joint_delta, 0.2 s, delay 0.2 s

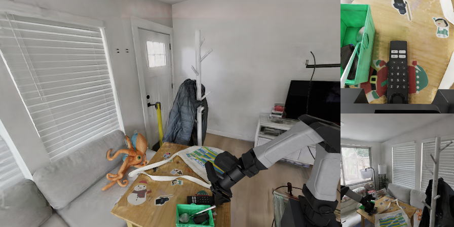R joints 15 95 49 -6 -8 -10, 356 112 19, 56 29 -78, 46 -89 0, 33. Camera 282 579 621, 49 -79 -36, -86 -51 -6

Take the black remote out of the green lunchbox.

R500500499500500499524
